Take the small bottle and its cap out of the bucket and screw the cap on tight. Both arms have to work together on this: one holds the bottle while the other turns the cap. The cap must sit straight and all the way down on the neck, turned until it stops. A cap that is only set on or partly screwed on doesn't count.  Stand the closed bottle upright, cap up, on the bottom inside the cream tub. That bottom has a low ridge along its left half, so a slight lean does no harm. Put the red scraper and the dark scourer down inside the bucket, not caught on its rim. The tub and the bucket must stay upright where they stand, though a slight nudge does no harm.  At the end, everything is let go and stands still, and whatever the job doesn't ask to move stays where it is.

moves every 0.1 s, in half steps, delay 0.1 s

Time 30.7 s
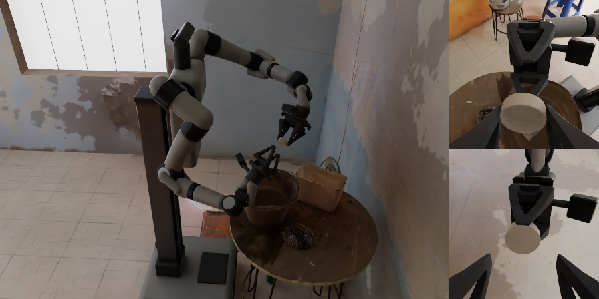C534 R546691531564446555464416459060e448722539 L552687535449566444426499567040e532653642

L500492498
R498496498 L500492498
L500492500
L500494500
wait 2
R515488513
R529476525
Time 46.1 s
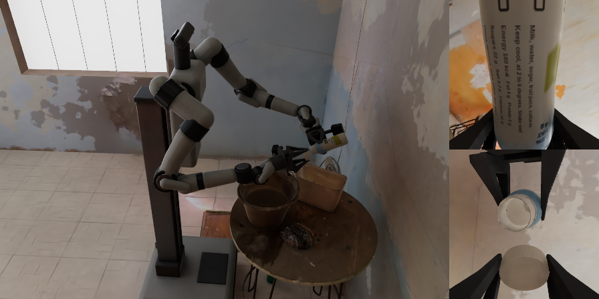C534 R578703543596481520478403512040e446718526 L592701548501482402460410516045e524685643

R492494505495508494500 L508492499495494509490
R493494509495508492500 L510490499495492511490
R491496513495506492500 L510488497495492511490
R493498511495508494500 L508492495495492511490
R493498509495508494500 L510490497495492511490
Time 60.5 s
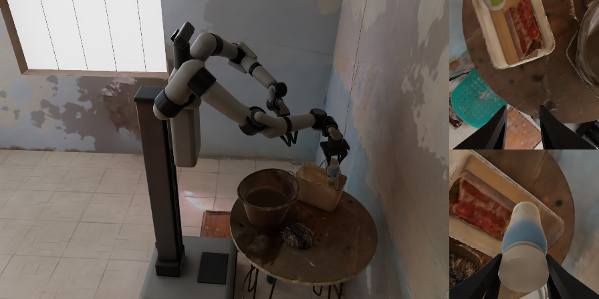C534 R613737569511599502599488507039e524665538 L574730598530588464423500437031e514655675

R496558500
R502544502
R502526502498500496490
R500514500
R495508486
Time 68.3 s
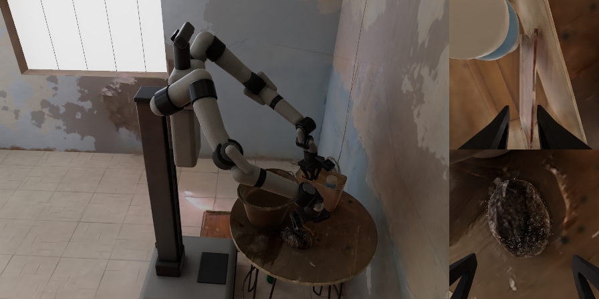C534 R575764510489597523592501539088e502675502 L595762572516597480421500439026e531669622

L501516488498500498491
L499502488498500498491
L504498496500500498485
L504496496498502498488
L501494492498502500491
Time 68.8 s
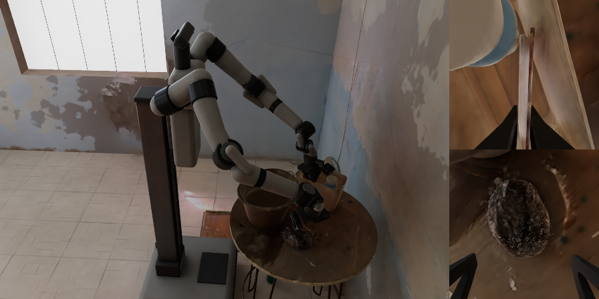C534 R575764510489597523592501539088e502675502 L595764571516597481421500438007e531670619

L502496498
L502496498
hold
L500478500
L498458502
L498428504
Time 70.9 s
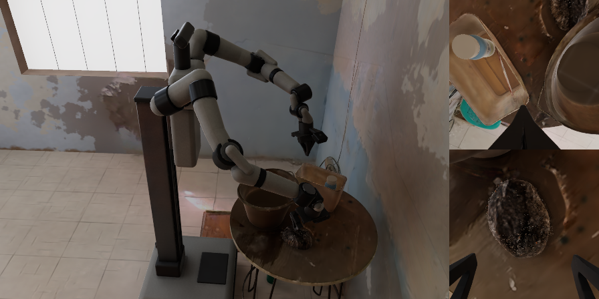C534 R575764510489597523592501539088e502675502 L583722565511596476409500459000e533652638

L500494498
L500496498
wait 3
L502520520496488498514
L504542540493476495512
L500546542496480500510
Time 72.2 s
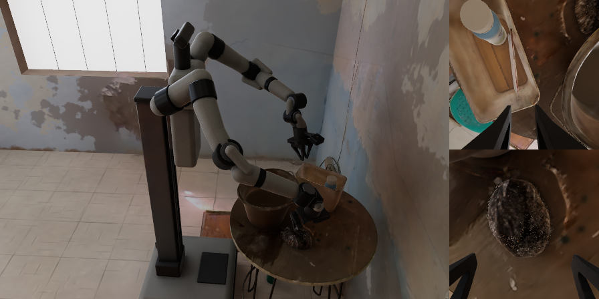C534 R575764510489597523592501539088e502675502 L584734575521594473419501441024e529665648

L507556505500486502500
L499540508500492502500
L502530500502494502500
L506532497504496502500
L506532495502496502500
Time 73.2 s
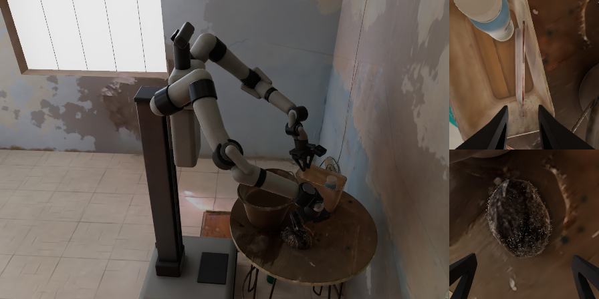C534 R575764510489597523592501539088e502675502 L587747575522595476425500434028e528672642

L498522498502496504500e495522488
L494518501
L492510501
L497506506
L497506508
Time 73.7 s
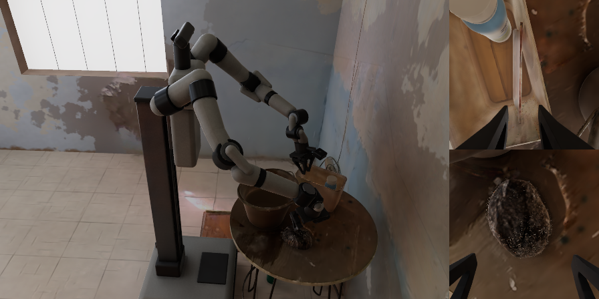C534 R575764510489597523592501539088e502675502 L587750573521595476426500433028e528675640

L497506508
L497506508
L497506506
L498504504
hold
hold
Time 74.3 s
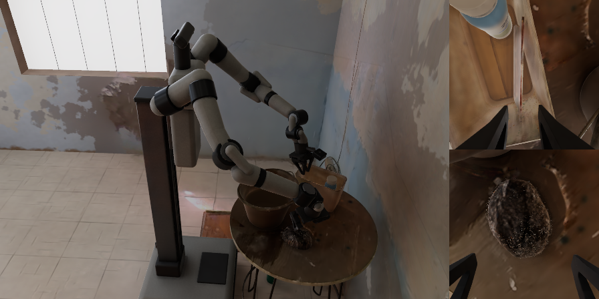C534 R575764510489597523592501539088e502675502 L586751574521595477426500433028e528675639

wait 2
L510512497502500502500
L517526492505500506500
L519528486504500504496
L520520480502500502500
L516520480
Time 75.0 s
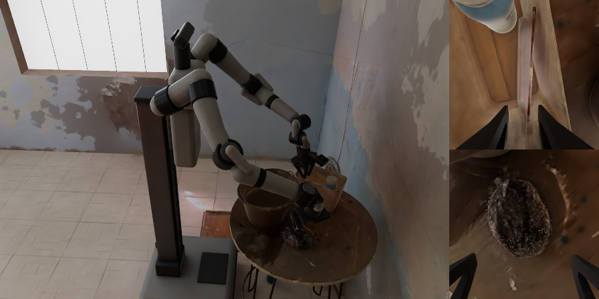C534 R575764510489597523592501539088e502675502 L588758575517597482427500432027e529675634

L512520483
L510522483
L509526485
L503516488498500498475
L499504490498502498475
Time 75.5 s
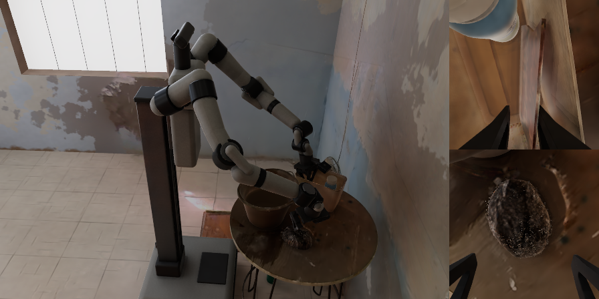C534 R575764510489597523592501539088e502675502 L591764573517597482427500432018e529675626

L503496492498502498488
L504496496
L503496494
L503496494
L502478498
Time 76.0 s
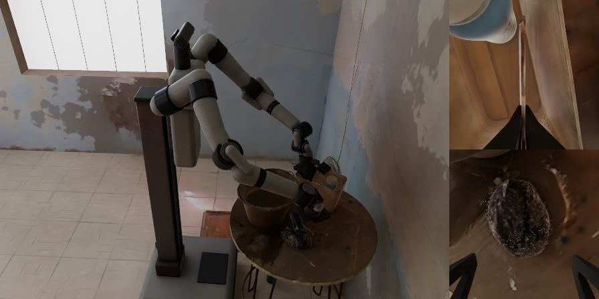C534 R575764510489597523592501539088e502675502 L591765572517597482427500432003e529676626

L502460500
L506442501
L509438507e504488526
L509418511502508500497e507476533
L509398511500514500497
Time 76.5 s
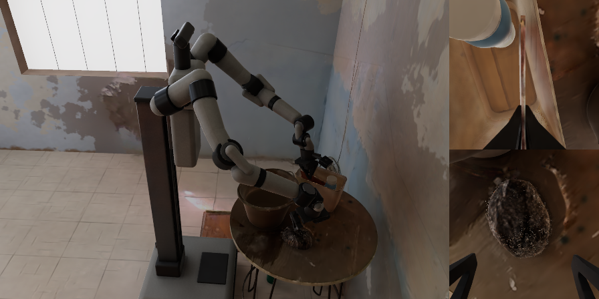C534 R575764510489597523592501539088e502675502 L591754571517597480425499433003e530673630

L511384513500514498497
L513380513502514498497
L501388508502518500497
L494392505502522498497
L467432489502526498497
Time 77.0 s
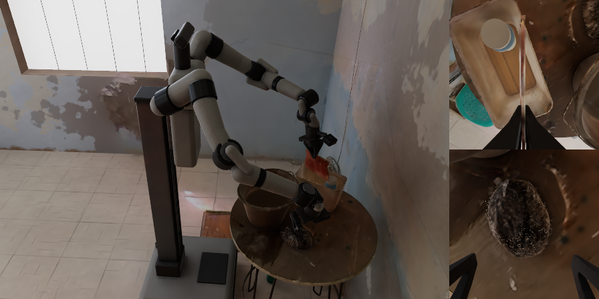C534 R575764510489597523592501539088e502675502 L592727572514596477417499445003e533660636

L446470481502526498497
L436496478502524504497e495474513
L440498480502522504497e497472508
L445488473500524498497
L443488469498524498497
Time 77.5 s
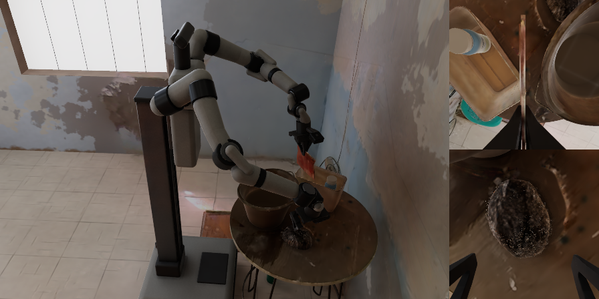C534 R575764510489597523592501539088e502675502 L578721565509597476406500466003e532652640

L437498472500526500497
L437498472500526500497
L441494472500524500497
L443492471500524498497
L441494470500526498497e499476490
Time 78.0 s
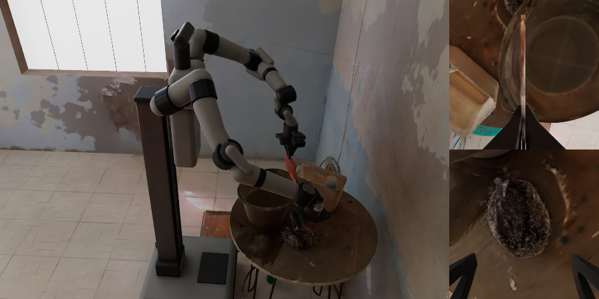C534 R575764510489597523592501539088e502675502 L562721558503597474401499487003e532650640

L441494470500524500497e499478488
L466492481500516498497
L470492481500514498497
L469498487500512500497
L466496483500512500497
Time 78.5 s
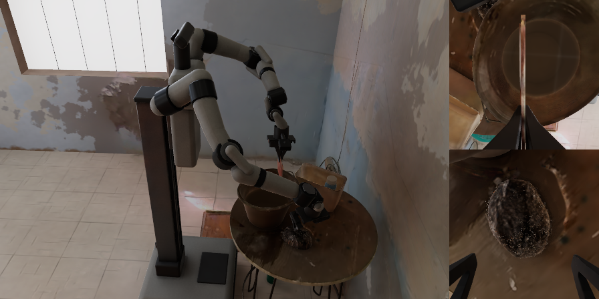C534 R575764510489597523592501539088e502675502 L552721553499597474400500501003e532647639

L473496487500512500497
L479496488500510500497
L483496492500508498497
L483496492500508498497
L483496492500508500497
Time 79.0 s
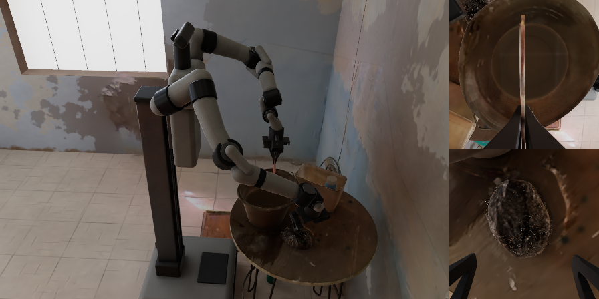C534 R575764510489597523592501539088e502675502 L547721551497597474400499508003e532647637

L485494491500506500497
L487496491500506498497
L489498495
L496498498
L498496500
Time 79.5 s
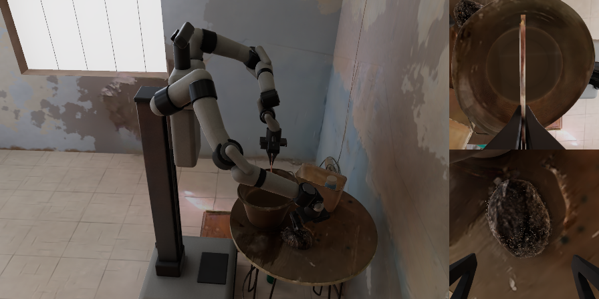C534 R575764510489597523592501539088e502675502 L545721550496597474401499511003e532646636

L498496500
L498496500
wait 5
R506498501502514500500 L500528500501500506497
R512500503502526500500 L498558502501500514497
R513500505502524500500 L498560504503500514497
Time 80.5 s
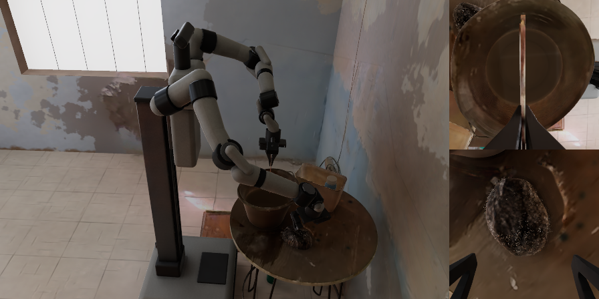C534 R577763509491597524594500533088e501675501 L544724549495596474401498513003e532647636

R509502505502524502500 L496562504501500514497
R511502505502530502500 L494564497500500516497
R510502503502526500500 L494560503503498514497
R509502505502526500500 L492560503503500514497
R510504503502530500500 L494566497500500516497
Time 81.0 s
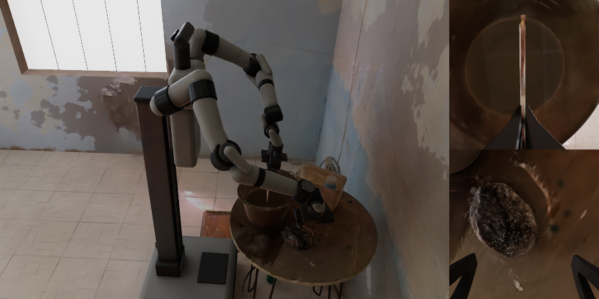C534 R580763510497596527600500510088e500675500 L545739550485596476402488513003e532654633

R509502505502524500500 L492560503501498514497
R509502505502526502500 L490562503504500516497
R511502505502530502500 L492566497502502516497
R511502505502524500500 L492558499501500514497e494542482
R511504507502526500500 L488560501501500514497
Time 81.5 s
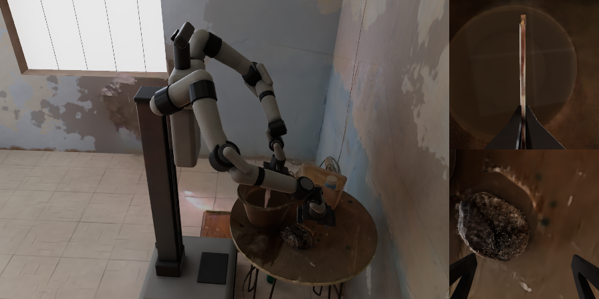C534 R584764510504596527599500485088e499676500 L545755551474594478404477513003e531661628

R513504509502534500500 L490566497500498516497
R509502511502524500500 L494548499501498512497
R509502513502524502500 L490528499501500506497
R513504507502534502500 L495520494
R509502509502522500500 L493514495498500502518
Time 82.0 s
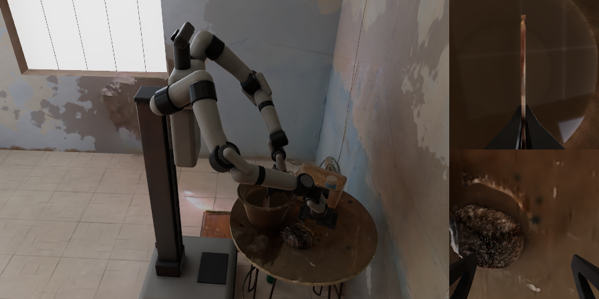C534 R586764509510596526592501460088e499677501 L544766551468592478405470512003e529669624

R503500510502506500500 L492510503500498504518
R500498504 L494504503500498504514
L496502502
L496502502
L496502502
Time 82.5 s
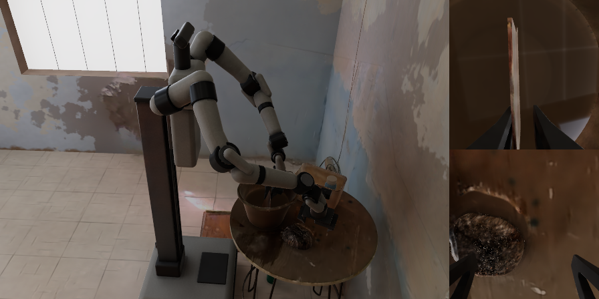C534 R587765510512596525589501455088e500678501 L544767550468592478405470513019e529670624

hold
R504498500500516502500 L505476506502500498500
R508500497498534504500 L513452509
R508500497498534504500 L515428505499500486500
R504502500498528504500 L513422505498498476500
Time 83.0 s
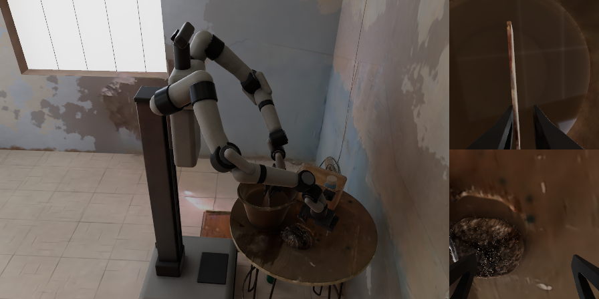C534 R588765509513597523581503441088e500678502 L543762551469592478405471513019e530667626

R500502498496524504500 L504428502498498476500
R497502494497524506500 L508428503498498476500
R497500494497526506500 L508424503498498476500
R499500494497524506500 L508426503498498478500
R497502488495526509500 L518436524496498484500
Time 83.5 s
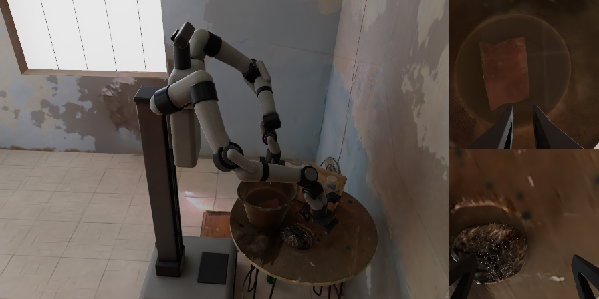C534 R588765509513598517565504424088e503680505 L543744550487596474401490513019e531659635

R495502486493528509500 L529444545495496490500
R501496490495524507500 L535454549495494494500e490472559
R501496494497522506500 L535466551492496501500e486476560
R499496490495526507500 L532478559491498507500
R499498488495524507500 L537484567493496509500
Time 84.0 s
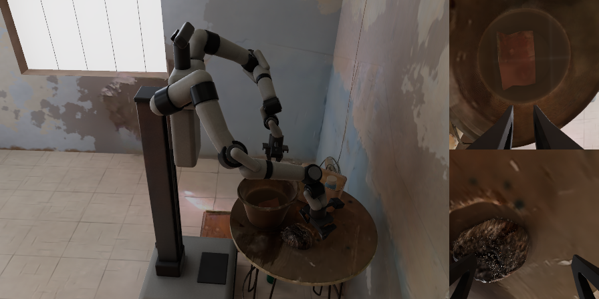C534 R586767505509599509546504411088e506681510 L548734560490594468401493511019e529652646

R499498492495524507500 L538480565495496507500
R499498490495526507500 L538476561493496507500
R501496492494524505500 L540478560493496507500
R501496492494522505500 L538480559493496507500
R499498494496520504500 L533482549494496505500
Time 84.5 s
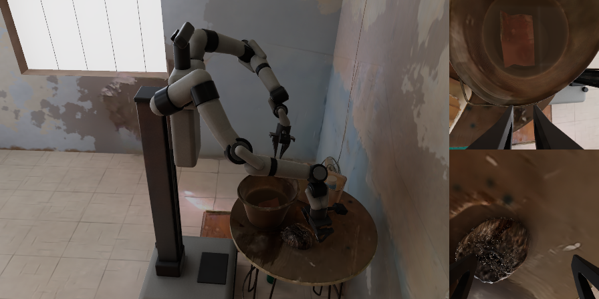C534 R585767504505600505524504403088e511681516 L555731574481590461402484510019e524647659

R500498496498516502500 L532484543496496502500
R502496496498512502500 L525486534496498502500
R499498494496510502500 L521486526496498502500
R499498494496508502500 L516488521
R500498496498520500500 L511490509
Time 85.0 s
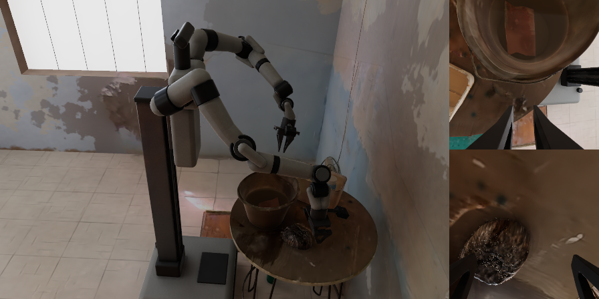C534 R584768503503600504511503401088e515681521 L560729583478588458402480509019e521644664

R496500496498534502500 L508492503
R494504503502538502500 L508492501
R493506515504536500500 L508492501
R497504514504536498500 L508492499
R495508513506538497500e502512520 L506492499
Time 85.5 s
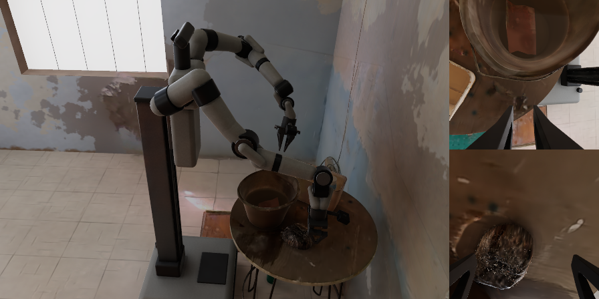C534 R585767502506600503476504403088e517682527 L561729584478588457402480509019e521644664

R492510517506538499500e502510524 L504496500
R494510519506538499500
R494508517506538497500
R504502518506538495500
R504502516504522498500e509494525
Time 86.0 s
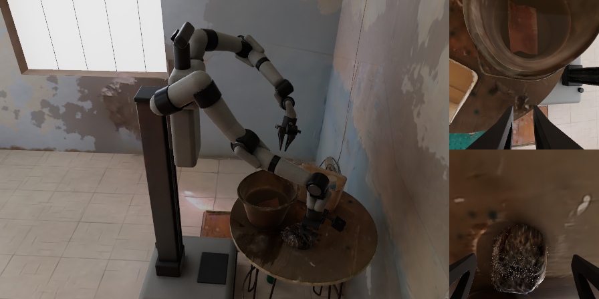C534 R582769503508600505446508416088e518685533 L561728584479588458402480508019e521644664

R505500512
R510492503
R508494497
R504498498
R504498498
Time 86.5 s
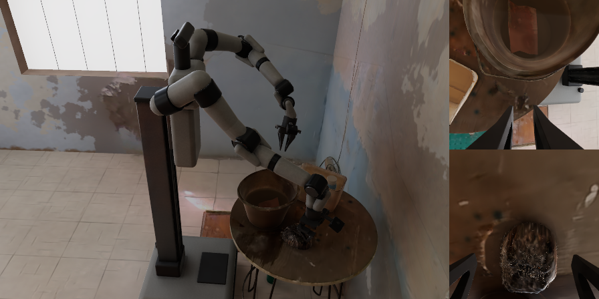C534 R582769505509599506441510420088e519684535 L561728584479588458402480508019e521644664

R502498498
hold
hold
R491514507
R479528514500500502500
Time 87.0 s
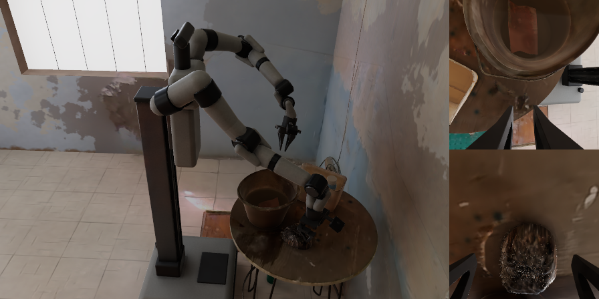C534 R583769505510599505441510420088e518684536 L561728584479588458402480508019e521644664

R468542523505498506500
R465546530507498507500e494514517
R468542525505500506500e496510519
R474538527504500504500
R474540527504500504500
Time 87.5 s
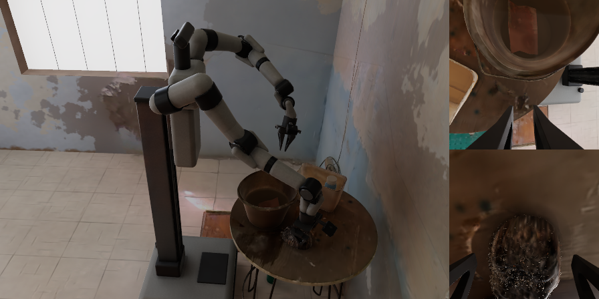C534 R576779510506599508441510420088e516689540 L561728584479588458402480508019e521644664

R472538519503500506500
R481524512500500504491
R490508505500500502491
R494502503500500500482
R498498498500500500482
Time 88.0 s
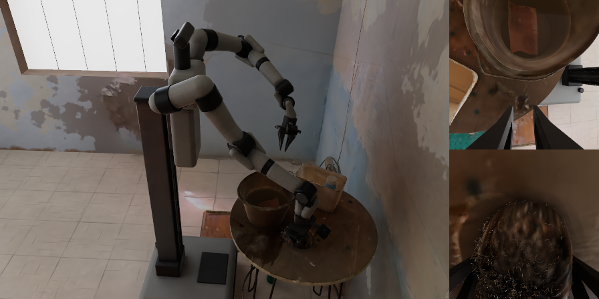C534 R573784513505599509441510420076e515692541 L561728584479588458402480508019e521644664

R496502502500500502482e502494502
R496502504500500502482
R500496498500500500491
R498498498500500500491
R513478487498490496491
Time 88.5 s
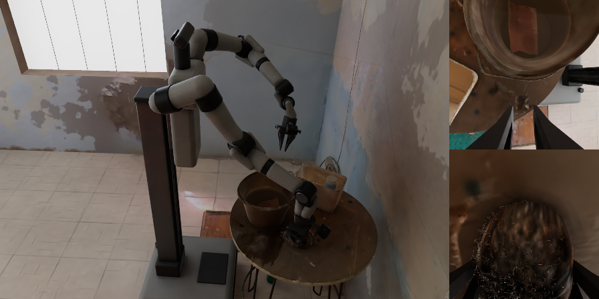C534 R573784512505599509441510420070e515692541 L561728584479588458402480508019e521644664

R524460478495480492490
R528456475495470490490
R517464472495466490490
R504478476497466494490
R498484476498466496490
